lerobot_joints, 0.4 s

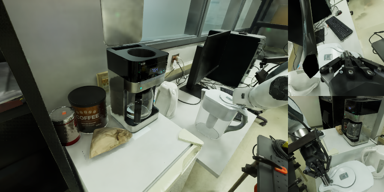R joints -21 -5 4 -161 -91 136 1, 337 -231 266, 9 -75 -65, -88 25 -40, 0. Camera 436 523 645, 46 -70 -55, -81 -59 8
{"j1.pos": -21.2, "j2.pos": -5.4, "j3.pos": 4.1, "j4.pos": -161.4, "j5.pos": -91.4, "j6.pos": 135.9, "j7.pos": 1.5, "grip.pos": 0}

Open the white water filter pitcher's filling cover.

{"j1.pos": -21.1, "j2.pos": -3.5, "j3.pos": 4.3, "j4.pos": -161.0, "j5.pos": -92.9, "j6.pos": 135.6, "j7.pos": 3.8, "grip.pos": 1}
